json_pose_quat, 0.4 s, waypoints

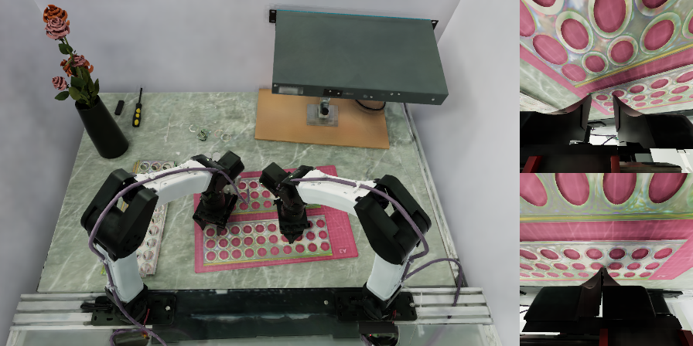R 186 -102 17, 1 -1 -100, 8 -100 1, 0. L 218 119 17, 0 0 -100, -36 -93 0, 43. Camera -170 6 949, 52 -2 -85, -2 -100 1
{"right": {"position": [0.186, -0.102, 0.017], "rotation": [0.003, 0.999, 0.040, 0.003], "gripper": 0.000}, "left": {"position": [0.218, 0.119, 0.017], "rotation": [0.002, 0.984, -0.181, 0.001], "gripper": 0.043}}

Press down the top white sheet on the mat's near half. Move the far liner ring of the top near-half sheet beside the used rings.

{"right": {"position": [0.181, -0.106, 0.014], "rotation": [0.008, 0.999, 0.041, -0.006]}, "left": {"position": [0.215, 0.121, 0.015], "rotation": [-0.004, 0.984, -0.180, -0.005], "gripper": 0.020}}
